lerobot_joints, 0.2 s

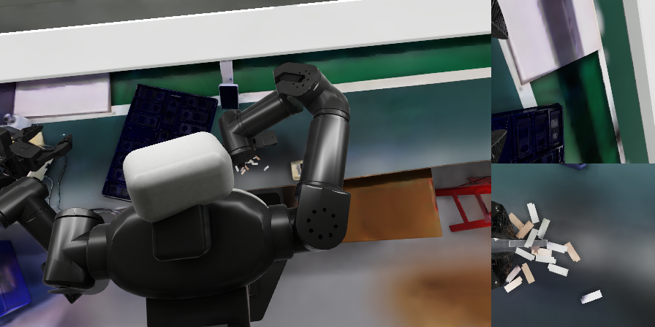R joints -89 -19 130 -113 109 -55 7, 267 -102 14, 0 0 -100, -98 -19 0, 13. L joints 13 16 44 -131 -18 55 -80, 376 446 249, 74 -31 -60, -38 -92 1, 92. Camera 15 -100 1197, 20 -2 -98, -11 -99 0
{"right_j1.pos": -88.9, "right_j2.pos": -18.6, "right_j3.pos": 130.4, "right_j4.pos": -113.1, "right_j5.pos": 108.8, "right_j6.pos": -54.8, "right_j7.pos": 6.8, "right_grip.pos": 14, "left_j1.pos": 12.6, "left_j2.pos": 16.0, "left_j3.pos": 44.3, "left_j4.pos": -130.8, "left_j5.pos": -18.2, "left_j6.pos": 54.8, "left_j7.pos": -79.9, "left_grip.pos": 100}

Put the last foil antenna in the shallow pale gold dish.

{"right_j1.pos": -88.5, "right_j2.pos": -18.3, "right_j3.pos": 130.3, "right_j4.pos": -112.7, "right_j5.pos": 108.8, "right_j6.pos": -54.8, "right_j7.pos": 7.0, "right_grip.pos": 13, "left_j1.pos": 12.6, "left_j2.pos": 16.0, "left_j3.pos": 44.3, "left_j4.pos": -130.8, "left_j5.pos": -18.2, "left_j6.pos": 54.8, "left_j7.pos": -79.9, "left_grip.pos": 100}
